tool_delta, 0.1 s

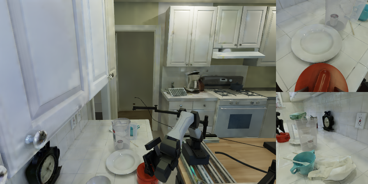R 61 586 619, -59 54 60, 71 -2 71, 54. Camera 871, 0 26 97, 100 0 0

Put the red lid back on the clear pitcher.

R500501503499499501487
